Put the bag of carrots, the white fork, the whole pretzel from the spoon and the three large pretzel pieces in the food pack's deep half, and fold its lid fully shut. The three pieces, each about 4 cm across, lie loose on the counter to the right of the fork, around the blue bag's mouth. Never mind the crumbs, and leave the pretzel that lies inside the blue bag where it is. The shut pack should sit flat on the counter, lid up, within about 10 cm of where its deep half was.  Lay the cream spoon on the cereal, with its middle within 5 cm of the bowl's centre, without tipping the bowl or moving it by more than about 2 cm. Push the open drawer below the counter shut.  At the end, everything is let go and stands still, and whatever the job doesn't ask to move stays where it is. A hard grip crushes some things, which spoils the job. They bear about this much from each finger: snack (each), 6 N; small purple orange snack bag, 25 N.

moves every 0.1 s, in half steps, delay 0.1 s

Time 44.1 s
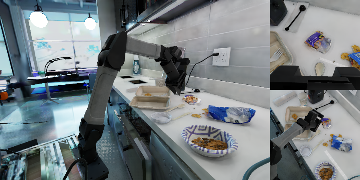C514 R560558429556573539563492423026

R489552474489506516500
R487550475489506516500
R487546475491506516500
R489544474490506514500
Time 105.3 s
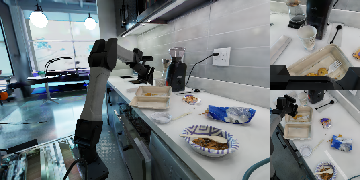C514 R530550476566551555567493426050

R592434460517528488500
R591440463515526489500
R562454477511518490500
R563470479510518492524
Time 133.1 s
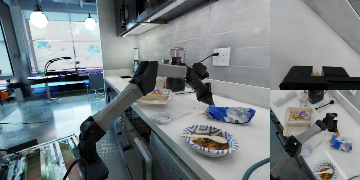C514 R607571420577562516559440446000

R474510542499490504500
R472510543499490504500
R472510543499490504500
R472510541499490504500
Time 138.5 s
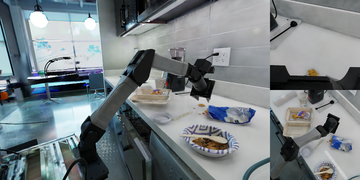C514 R597566430558552562576491436051

R495498516499474498500
R492506513498484501500
R496508512498488501500
R499500509499492498500
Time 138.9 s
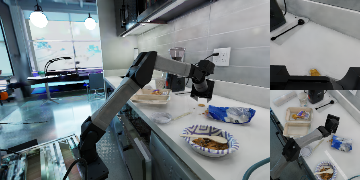C514 R596568432552553567582491443051

R503492509501494497500
R503488509501496496500
R505486509501496496500
R505486509501496496500
R505486509501496496500
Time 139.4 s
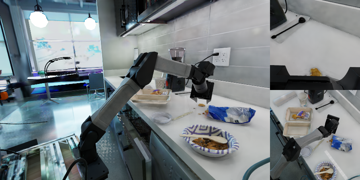C514 R596569432551554567582492444051

R503488508
R500492506
R499498504
hold
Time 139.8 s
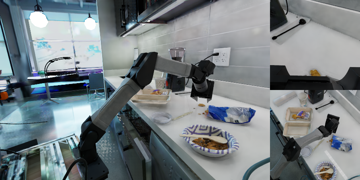C514 R597568432551553568583490445051

hold
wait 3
R499510498499500503500
R499518498
R498522501499500504500
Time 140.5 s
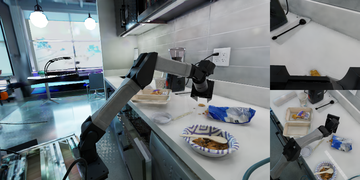C514 R597568432551553568583491445051

R498520501
R498520501
R497516499499500503500
R497514499
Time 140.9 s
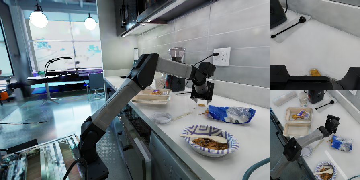C514 R597570432550554568583491445051

R497518499
R497520499499500503500
R497520499
R497522499499500504500
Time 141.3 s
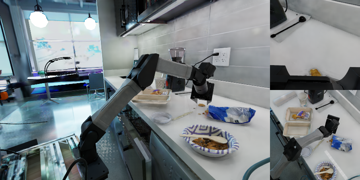C514 R597571432550554568583492445051

R497520499
R497516499
R498510501
R498506501
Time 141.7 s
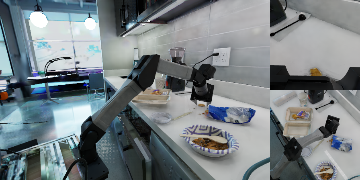C514 R597573432549555568583492445051

R498506501
R497506499
R497506499
R497506499
R498506501
R498506501
R498506501
R497506499
R497506499
R500504500498500501483
R501500502498500501483
R500500500499500503494
hold
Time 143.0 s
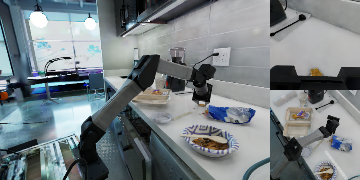C514 R597573432549555568584492446035

hold
hold
hold
hold
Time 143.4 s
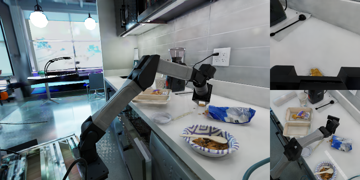C514 R597573433549555568584492446035

hold
hold
R499482498501502497500
R500462500502502493500
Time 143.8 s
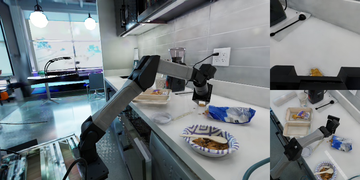C514 R597573433549555568584493446035

R499436498504502488500
R499412498506502485500
R499386496508502480500
R497362497509502476500
R499362496509502476500
R501370497511502475500
R502388499509502478500
R502404499508502480500
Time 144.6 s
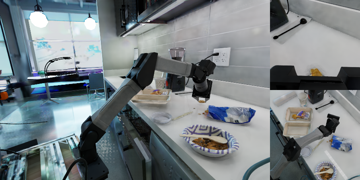C514 R596567432550553568583491446035

R502412499507502483500
R502412499507502483500
R502416499507502483500
R502426499506502485500
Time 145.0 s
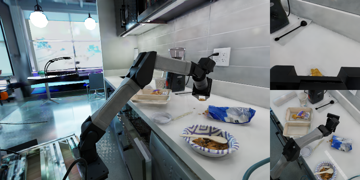C514 R596562432551551569583490445035

R504450499504502488500
R504480499502502493500
R506508500
R502524499
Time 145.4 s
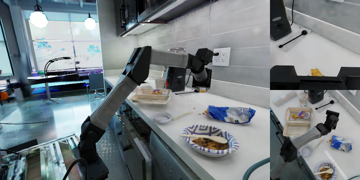C514 R597552432555545570582486445035

R501522497
R502518499
R503514501
R503512501
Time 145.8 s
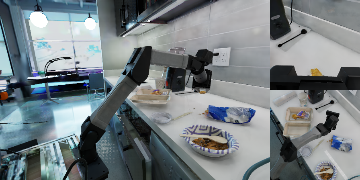C514 R596554432555546569582486444035

R503512501
R501512502
R501512502
R501512502
R487488511500498500500
R473464520501498497500
R449432536503502497500
